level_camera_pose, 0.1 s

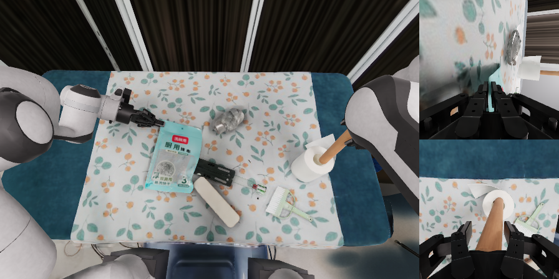R 356 529 244, 2 100 8, 0 8 -100, 47. L -196 789 399, 90 42 -12, 41 -91 -5, 5. Camera 831, 0 92 39, 100 0 0
R589632311502600508500508400047 L451697350590542488541409495005

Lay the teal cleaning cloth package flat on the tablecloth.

R589636310501600507500507400067 L451697350590541488541409495000
